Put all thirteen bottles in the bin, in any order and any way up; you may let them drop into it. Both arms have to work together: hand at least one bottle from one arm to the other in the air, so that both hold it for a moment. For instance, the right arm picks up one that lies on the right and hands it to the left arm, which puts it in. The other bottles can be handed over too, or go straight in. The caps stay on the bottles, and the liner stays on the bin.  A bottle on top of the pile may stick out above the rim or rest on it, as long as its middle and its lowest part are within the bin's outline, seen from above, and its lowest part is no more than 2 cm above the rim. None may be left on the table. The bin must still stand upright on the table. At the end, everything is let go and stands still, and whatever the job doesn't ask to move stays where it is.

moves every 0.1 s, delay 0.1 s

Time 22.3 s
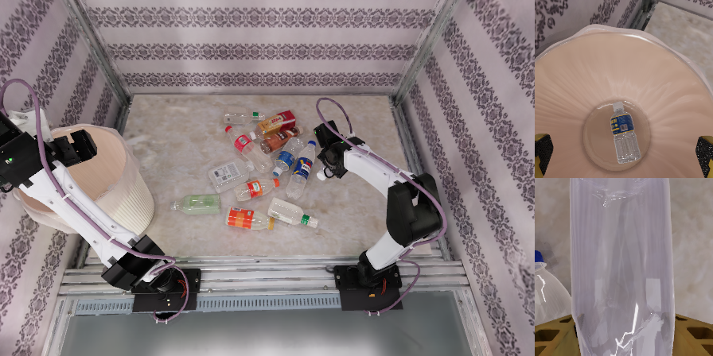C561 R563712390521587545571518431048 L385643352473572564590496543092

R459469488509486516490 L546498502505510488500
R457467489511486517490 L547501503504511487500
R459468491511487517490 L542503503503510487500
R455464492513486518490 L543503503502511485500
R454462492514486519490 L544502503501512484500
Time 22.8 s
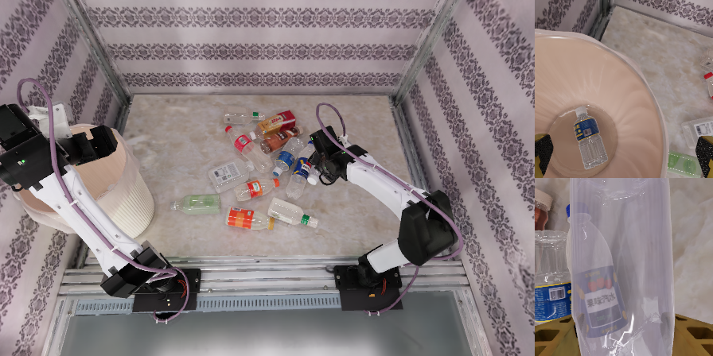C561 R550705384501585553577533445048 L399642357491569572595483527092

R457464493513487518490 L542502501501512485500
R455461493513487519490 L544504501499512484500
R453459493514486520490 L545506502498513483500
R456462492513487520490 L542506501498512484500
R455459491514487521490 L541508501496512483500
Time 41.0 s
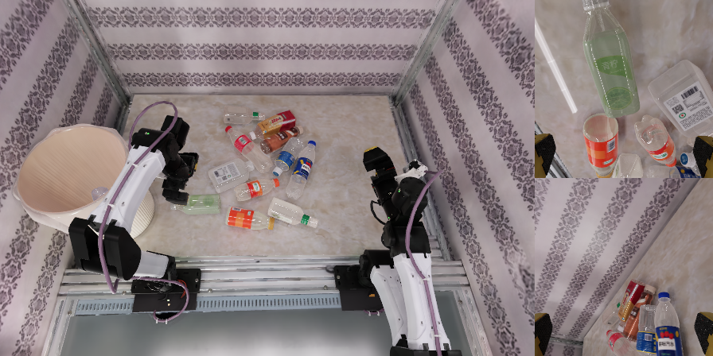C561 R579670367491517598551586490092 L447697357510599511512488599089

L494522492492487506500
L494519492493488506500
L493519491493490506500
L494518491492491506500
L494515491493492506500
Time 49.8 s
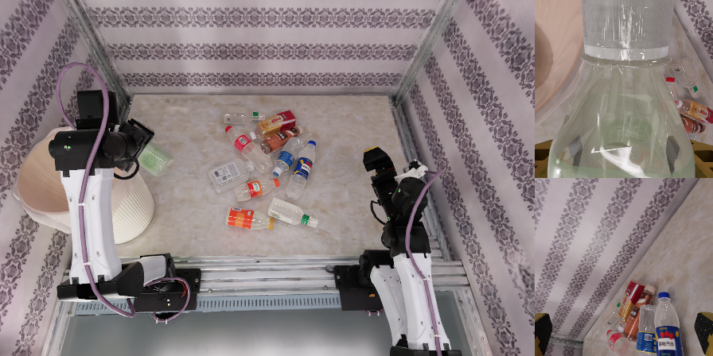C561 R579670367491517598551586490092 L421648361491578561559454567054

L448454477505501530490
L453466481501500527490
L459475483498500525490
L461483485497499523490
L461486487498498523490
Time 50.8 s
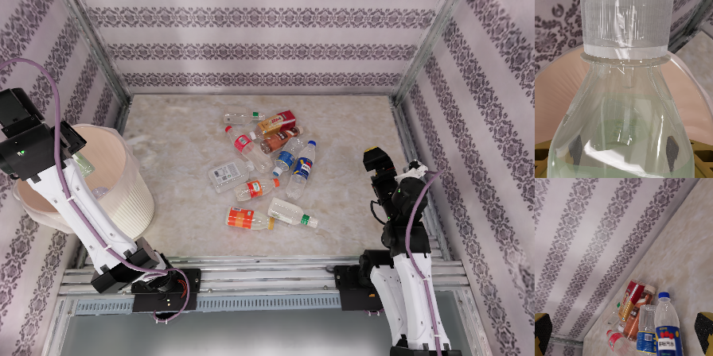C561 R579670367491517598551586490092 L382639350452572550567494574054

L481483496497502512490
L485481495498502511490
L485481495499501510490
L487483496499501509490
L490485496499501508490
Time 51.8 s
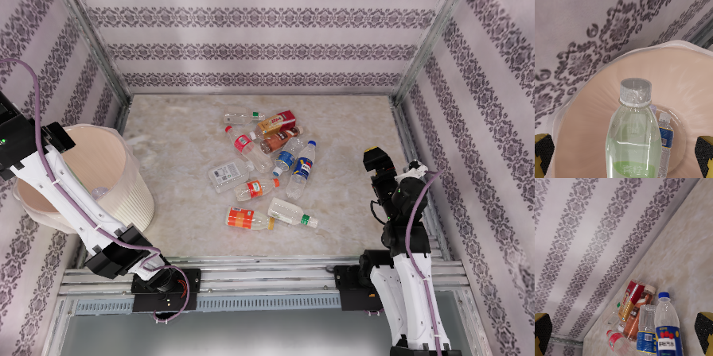C561 R579670367491517598551586490092 L370641348447575540568510572092

L495484498501500506500
L497483498503500506500
L500484497503499505500
L501483497504499505500
L502483497504499505500
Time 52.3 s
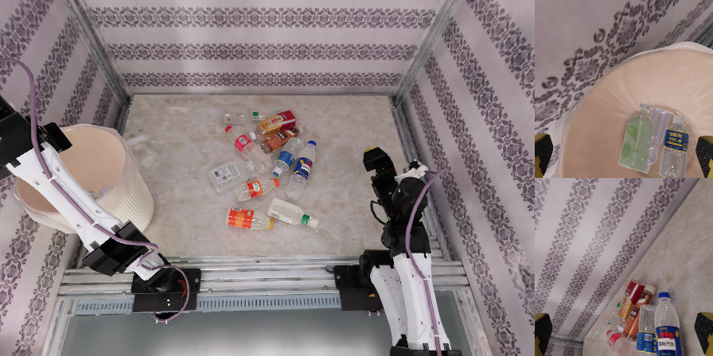C561 R579670367491517598551586490092 L368641349446575538568513572092

L502483498504499505500
L502485498504500504500
L502490498503500503500
L502493499
L502495499
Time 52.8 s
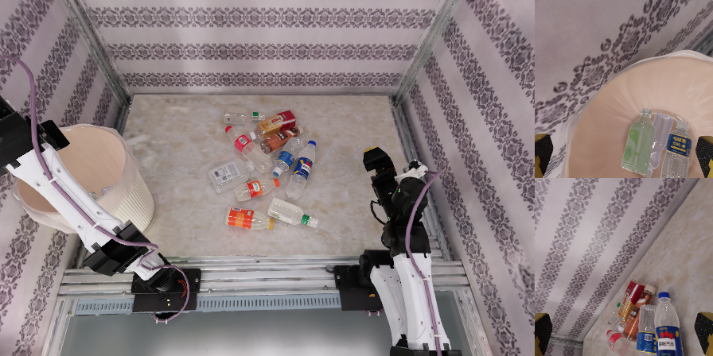C561 R579670367491517598551586490092 L368638348444573539568514572092

L502495499
L502496499
L501498499
hold
hold
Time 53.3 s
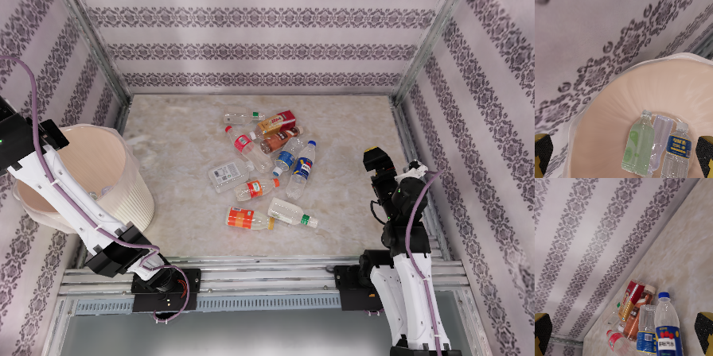C561 R579670367491517598551586490092 L368637348442571540567514573092

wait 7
L506502503500503500500
L512503505500506501500
L524505509499511501500
L533506512498516500500
L540506516497521500500
L542509517496523499500
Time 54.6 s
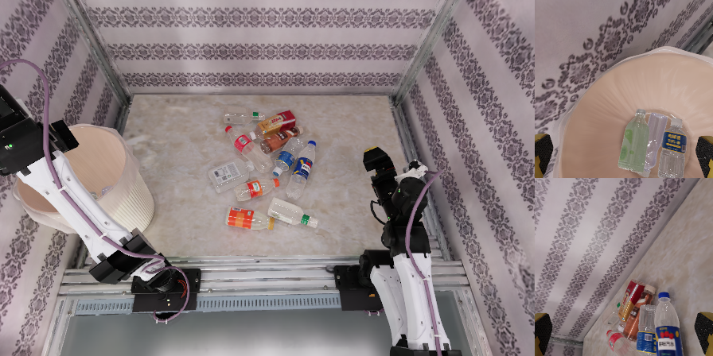C561 R579670367491517598551586490092 L375636350445570545573515566092

L546512518495525499500
L547514517494526498500
L548514516494527498500
L549514514493527498500
L550516513492527497500
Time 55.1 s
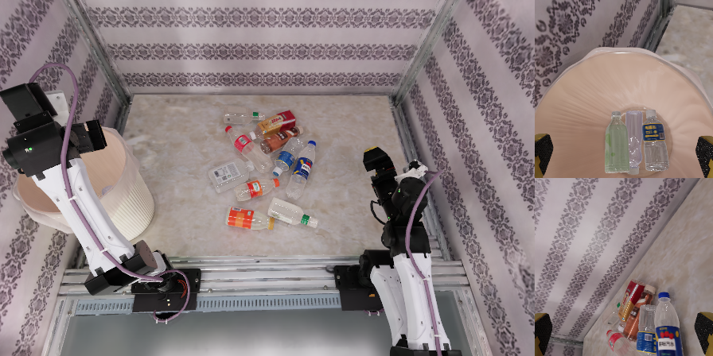C561 R579670367491517598551586490092 L390637357458570559589519541092

L551517512491527497500
L551519509489527497500
L552521508488528497500
L551522508487527497500
L550522509487527498500
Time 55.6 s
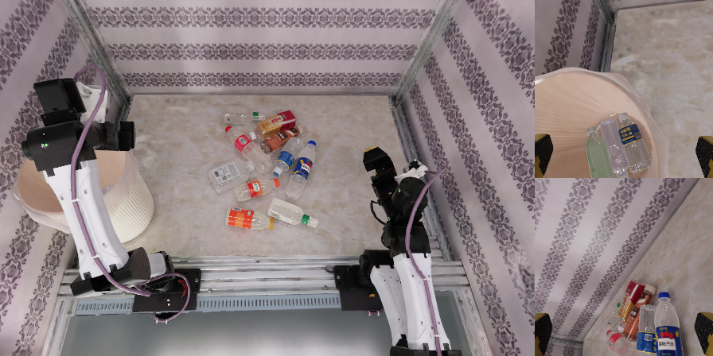C561 R579670367491517598551586490092 L408638365479572567597522508092

L548525509486526498500
L547525508487526499500
L543531506487524499500
L540538505487522499500
L535547504486520499500
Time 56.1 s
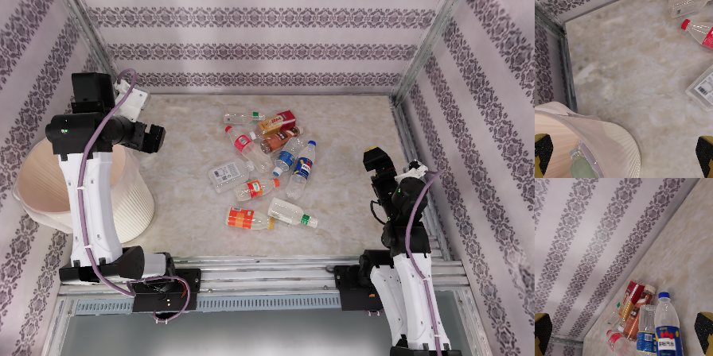C561 R579670367491517598551586490092 L425644370498578563594522476092

L532547506487519499500
L530544507489518499500
L529542508490517499500
L529544508489517499500
L529545508488517499500
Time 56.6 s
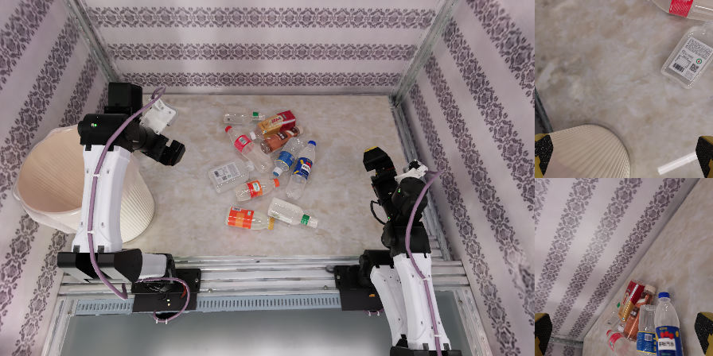C561 R579670367491517598551586490092 L434661372508586550587518455092

L529547508487517498500
L529548507488517498500
L529548505489516498500
L530548504490517498500
L530548504491516498500
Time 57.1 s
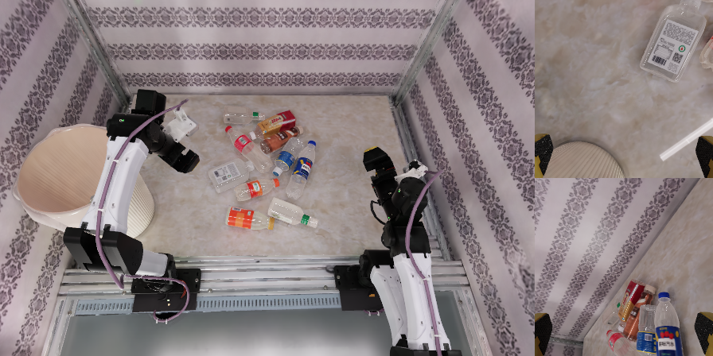C561 R579670367491517598551586490092 L443677376515591538578512438092

L530548504491516497500
L529548503491516497500
L529548503492516497500
L528547502492515497500
L526543500492514497500
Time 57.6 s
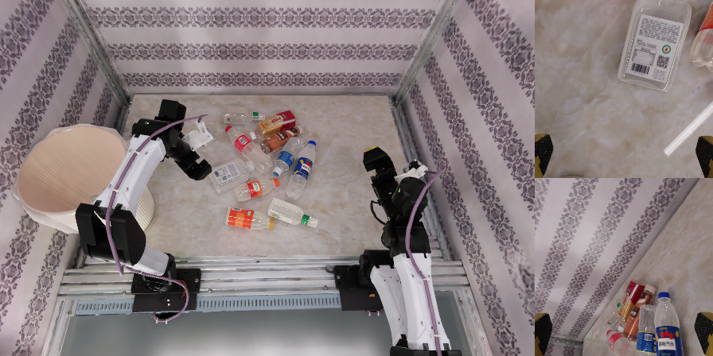C561 R579670367491517598551586490092 L451693379521593529567508426092

L522534498493511497500
L518529496493510497500
L516527494493509497500
L515527492492508497500
L515528490491507498500
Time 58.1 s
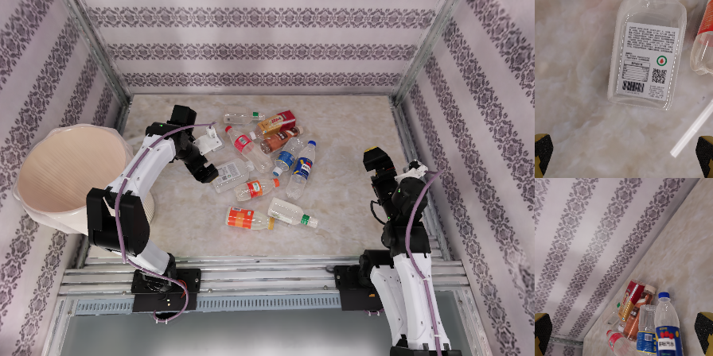C561 R579670367491517598551586490092 L455702382525593526559507420092

L514525489491507498500
L512521489491505498500
L510520488491505498500
L510521487491505498500
L511523487491505498500
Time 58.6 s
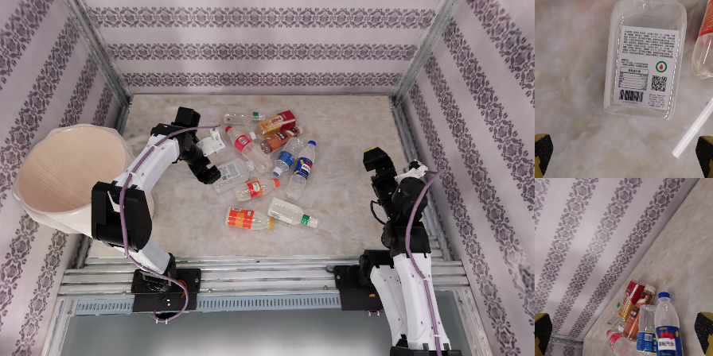C561 R579670367491517598551586490092 L457705383526594525557506418092

L511524486491505498500
L511521486491505498500
L509518486491504498500
L509516486491504498500
L508516485491503499500
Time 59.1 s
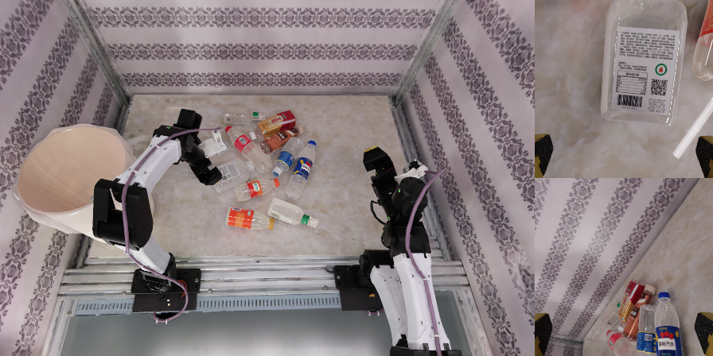C561 R579670367491517598551586490092 L458707384526593524555506417092

L508516485491503499500
L508515485491503499500
L506513486492503499500
L503509489494502499500
L500504491495501500500
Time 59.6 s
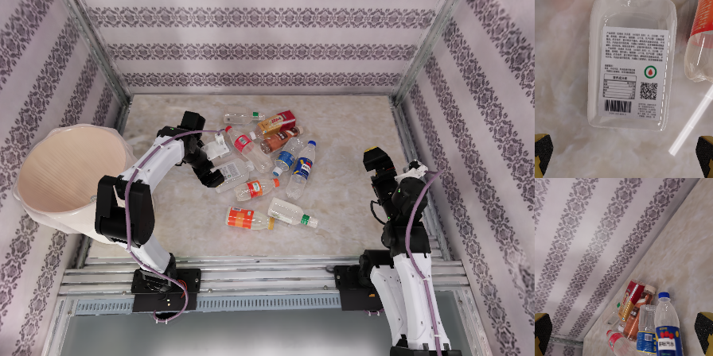C561 R579670367491517598551586490092 L460710382528594520553502415092

L500502493497500500500
L499501495
L499501496
L499500497
L499500498
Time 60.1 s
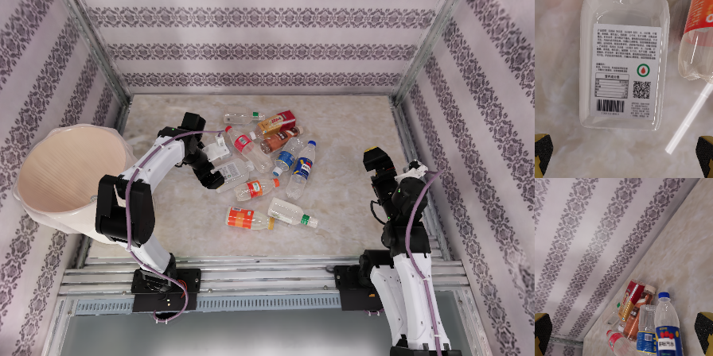C561 R579670367491517598551586490092 L460711381529594517553499415092

hold
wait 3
L501505503500501500500
L503510506500502500500
L507520511500504500500
L510529516500506500500
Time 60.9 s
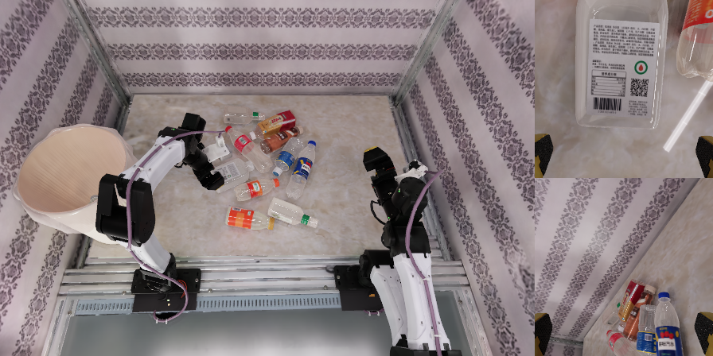C561 R579670367491517598551586490092 L460713380528595515552498415092

L512537518502506500500
L512540519505506499500
L511537518506504498500
L511532518507503498500
L510523519508502498500
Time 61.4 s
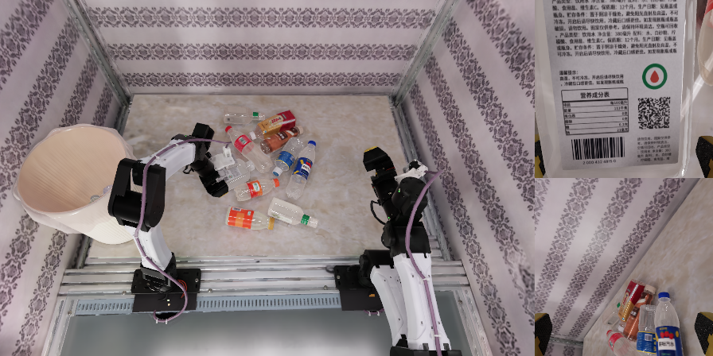C561 R579670367491517598551586490092 L463729381527596507548493412092

L509516518508501497500
L506508517507501498460
L505504515506500498460
L504501514505500498460
L503501513505500499460
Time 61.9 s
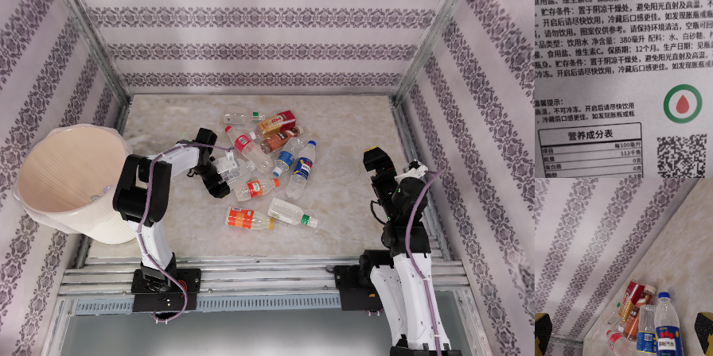C561 R579670367491517598551586490092 L464734382528595509547495412081

L503501513505500499460
L503491512505500499490
L503479512505500499490
L502458510504500499490
L501437509504499499490
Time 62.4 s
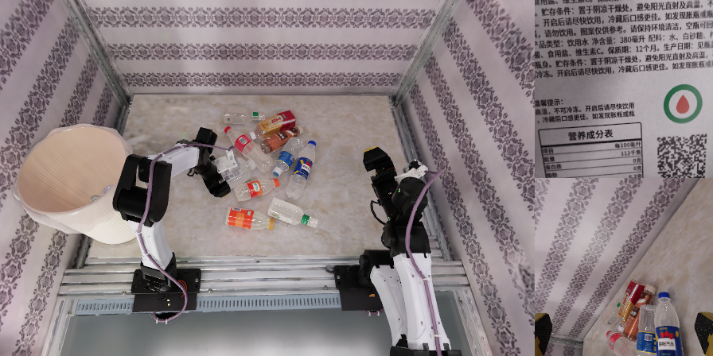C561 R579670367491517598551586490092 L465733383529595511547496412081

L495419503506496498490
L489410495507493498490
L477411485506489498490
L469416480505485498490
L460422477504482498490
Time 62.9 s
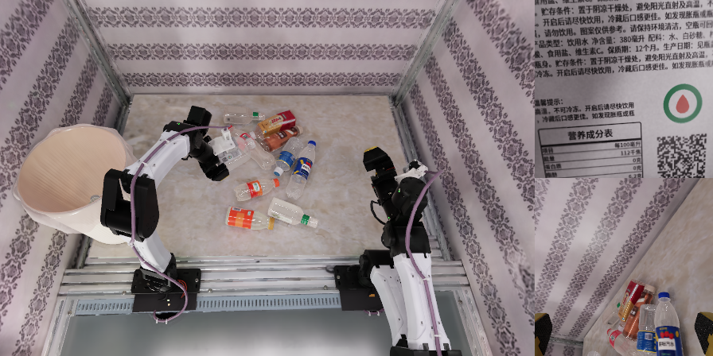C561 R579670367491517598551586490092 L464706386531592522550504414081

L458425475504481498490
L458424476505480498490
L459424475506480498490
L459425474509479498490
L459426472511478498490
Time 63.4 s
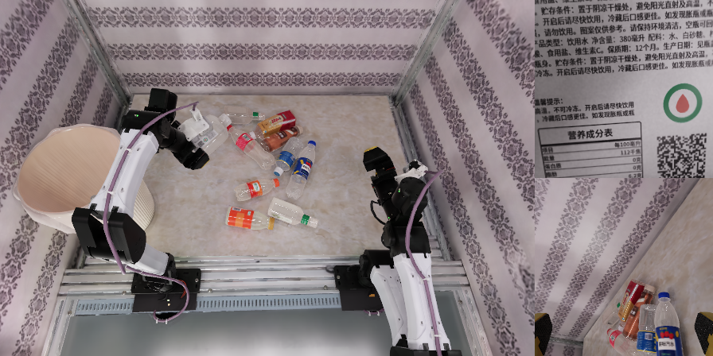C561 R579670367491517598551586490092 L450678381529588537568508427081

L458427471512478498490
L458425473514477498490
L456428473513476498490
L456431471512475499490
L456447469509475499490
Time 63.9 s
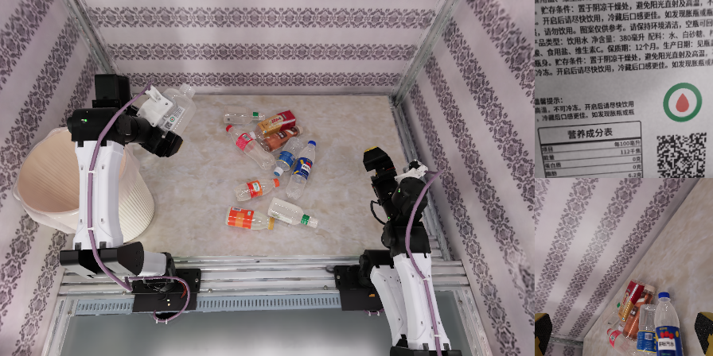C561 R579670367491517598551586490092 L435650375520579558585516450081

L458464469506476499490
L457484468504475499490
L457491469504474500490
L457494469506474500490
L457496470507473501490
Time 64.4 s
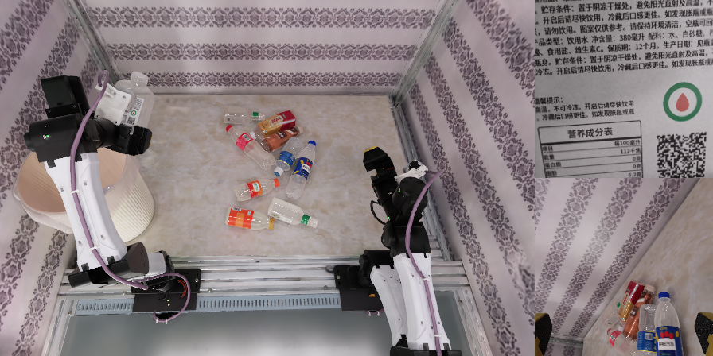C561 R579670367491517598551586490092 L418641366503575566596516478081

L456497474507473502490
L456495479508473503490
L455492483509474504490
L459490485509476505490
L467488488508481506490
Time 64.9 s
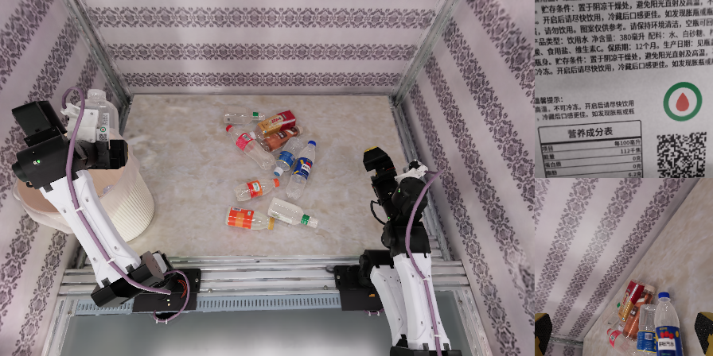C561 R579670367491517598551586490092 L402646355484575564599512510081

L474486490508485506490
L476486490508486506490
L481486492507489507490
L483486493506490507490
L484486493506490507490
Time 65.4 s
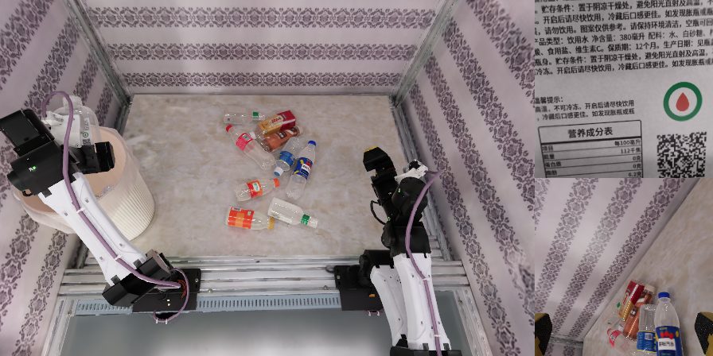C561 R579670367491517598551586490092 L395647352476574562596511524081

L482487492506489506490
L485487492505491506490
L486486493505491506514
L486486493504492506513
L484486492504491505511
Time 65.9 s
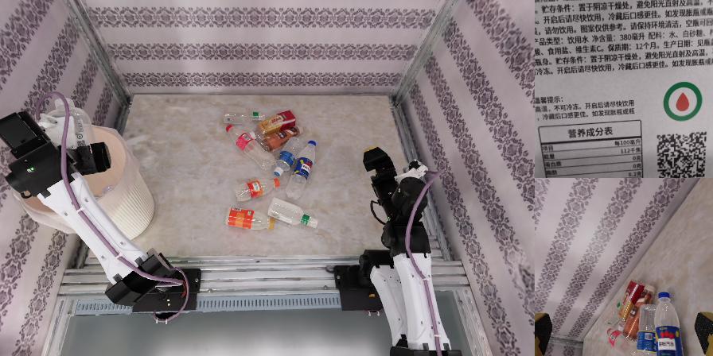C561 R579670367491517598551586490092 L392647351473574561595510530086

L483487492503490505500
L486487494503492505500
L490486495503494506500
L491485495504494506500
L491484494504494506500
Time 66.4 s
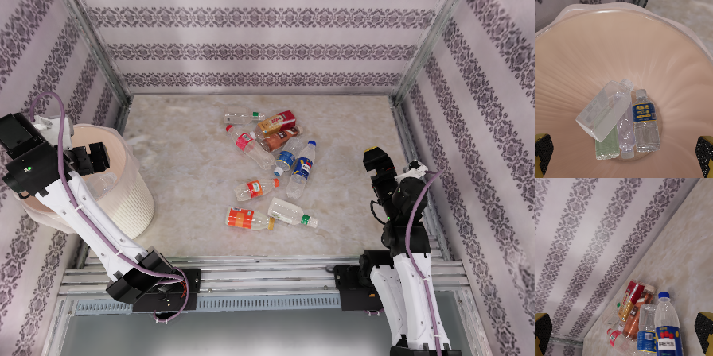C561 R579670367491517598551586490092 L390648350471575560594510534092

L491484494504494506500
L492484495504495507500
L494486496503496506500
L496489497503497505500
L498491498503498504500
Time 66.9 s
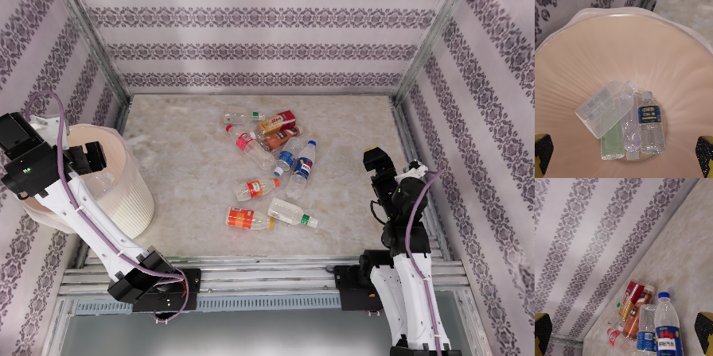C561 R579670367491517598551586490092 L388646349467574559592511537092

L499494499502499502500
L499497500
hold
hold
L500502501
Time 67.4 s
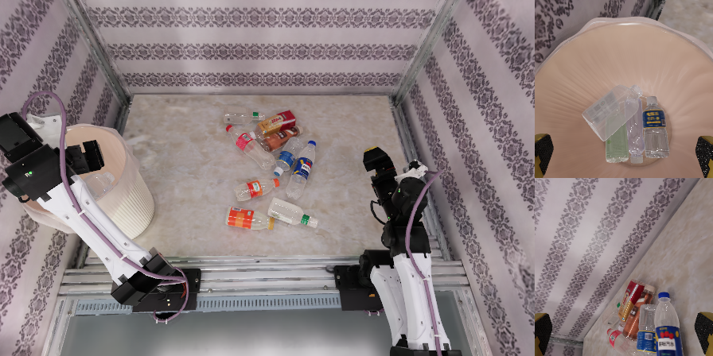C561 R579670367491517598551586490092 L388644348463571560591514539092

L500502501
L500502501
L500502501
L500502501
L500502501
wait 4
L515503500498507501500
L530505499496514501500
L543508498495520502500
L551510494493523502500
L555515490491524501492
L554518489489524500492
L552521488488523500495
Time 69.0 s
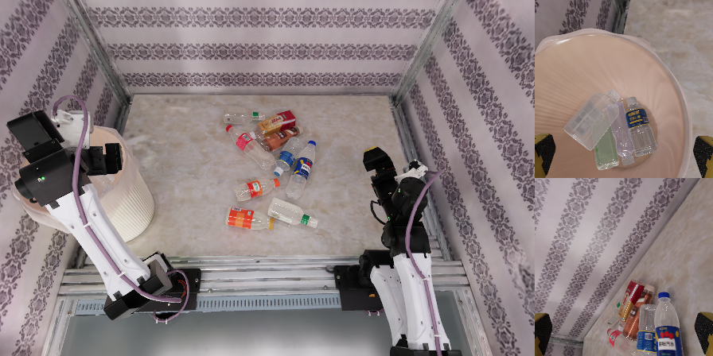C561 R579670367491517598551586490092 L403643351476570567597519515087

L549522486487522501500
L547522484487521502500
L544521483487520503500
L542521483487518504500
L540522483487517504500
